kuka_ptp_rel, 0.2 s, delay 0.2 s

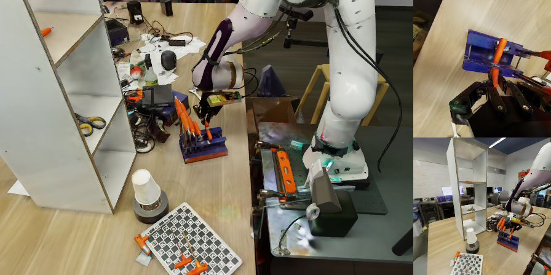R joints -21 22 -1 -140 38 165 -4, 446 -202 136, 14 10 -98, 81 55 17, 14. Camera 356 726 943, 7 -71 -70, -100 -9 0

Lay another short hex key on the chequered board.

PTP_REL {A1 1.70, A2 -2.76, A3 -2.19, A4 -0.76, A5 -3.56, A6 -2.29, A7 3.26}
GRIP(0.0)
